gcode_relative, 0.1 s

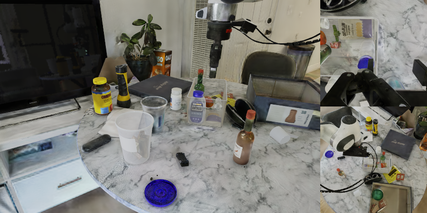R 570 16 237, 1 1 -100, -57 82 0, 63. Camera 149 607 458, 69 -57 -45, -64 -77 0

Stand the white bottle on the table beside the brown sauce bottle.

G91 G1 X6.4 Y-2.0 Z-1.0 A0.0 B0.0 C0.0 S61.9
